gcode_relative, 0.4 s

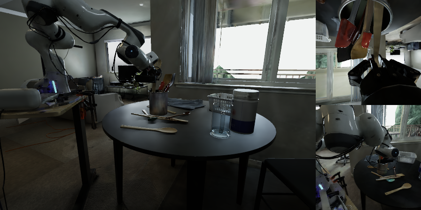R 648 -47 265, 45 80 -39, -87 49 0, 22. Camera 493 -1139 325, 15 96 -24, 99 -16 0

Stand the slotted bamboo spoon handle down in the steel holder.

G91 G1 X-2.1 Y-0.8 Z-20.0 A0.0 B0.0 C0.0 S0.3
